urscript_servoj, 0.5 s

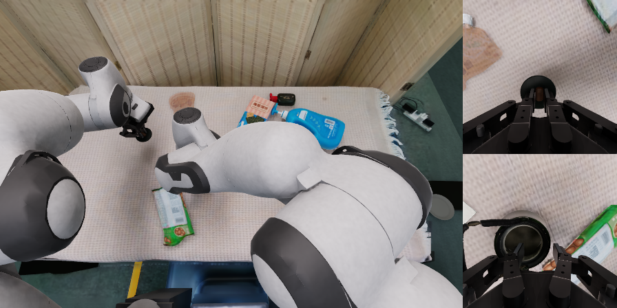R joints 21 28 15 -118 3 141 101, 442 108 63, -17 7 -98, -90 39 18, 45. L joints 2 26 4 -113 -3 139 78, 612 311 115, 0 0 -100, -90 43 0, 13. Camera 157 -29 870, 43 1 -90, -1 -100 -1
servoj([0.3730, 0.4957, 0.2699, -2.0656, 0.0467, 2.4566, 1.7712]) # right
rq_move(119) # right
servoj([0.0307, 0.4456, 0.0768, -1.9741, -0.0499, 2.4205, 1.3631]) # left
rq_move(215) # left

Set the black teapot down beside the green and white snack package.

servoj([0.2802, 0.1577, 0.2522, -2.2620, 0.0972, 2.3270, 1.6541]) # right
servoj([-0.0532, 0.3027, 0.0644, -2.1428, -0.0303, 2.4461, 1.2563]) # left
rq_move(255) # left
